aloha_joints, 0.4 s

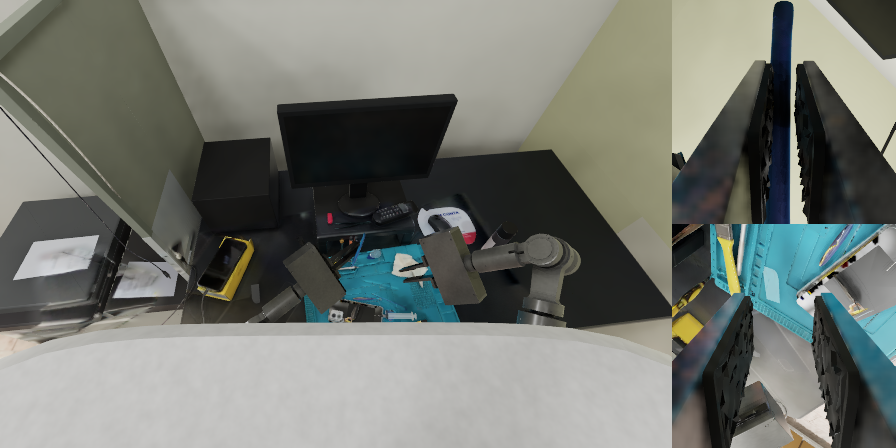R joints 105 -92 -76 -101 35 108 58, 380 -187 203, 20 59 -78, -80 -36 -48, 21. L joints -81 -94 140 -76 12 -25 -132, 441 -52 238, 59 -79 15, 45 48 75, 7. Torso joints 371. Base. Camera 63 0 909, 56 0 -83, 0 -100 0
[-1.405, -1.638, 2.446, -1.329, 0.203, -0.445, -2.305, 0.08, 1.841, -1.602, -1.325, -1.761, 0.607, 1.878, 1.019, 0.22, 0.371, 0.000, 0.000, 0.000]

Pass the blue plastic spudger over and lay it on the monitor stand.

[-1.405, -1.638, 2.446, -1.329, 0.203, -0.445, -2.305, 0.02, 1.814, -1.556, -1.395, -1.528, 0.349, 1.909, 1.252, 0.23, 0.371, 0.000, 0.000, 0.000]
